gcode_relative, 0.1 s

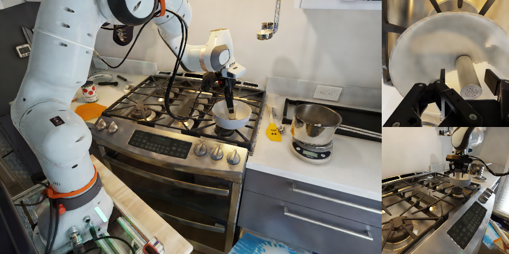R 677 -54 107, 12 -18 -98, 80 59 -1, 63. Camera -70 -522 633, 58 57 -59, 68 -73 -3

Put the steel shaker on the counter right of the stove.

G91 G1 X0.0 Y0.0 Z0.0 A0.0 B0.0 C0.0 S63.0
